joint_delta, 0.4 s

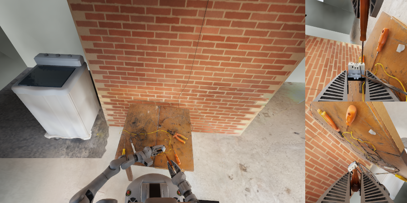R joints -131 -24 -3 -141 152 0 0, 377 -116 143, 91 35 -22, -41 70 -58, 23. L joints 60 52 39 -109 36 -20 -12, 501 -56 133, 46 -84 -29, -30 16 -94, 39. Camera -93 46 1293, 70 -2 -71, -1 -100 2

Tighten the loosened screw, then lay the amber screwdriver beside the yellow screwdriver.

R499503501498597500498489 L500500500500500500500489
